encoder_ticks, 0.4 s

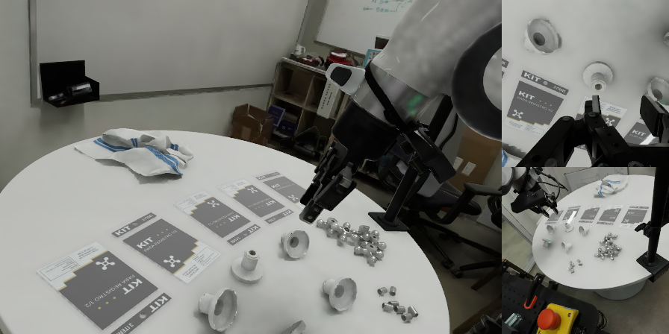R joints -11 23 10 -145 -6 181 -22, 504 18 165, 22 8 -97, -43 90 -3, 45. Camera 380 460 403, 43 -81 -41, -80 -55 25
1920,2310,2158,397,1977,4107,1802,45

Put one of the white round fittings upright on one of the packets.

1897,2522,2167,554,1963,4159,1733,46
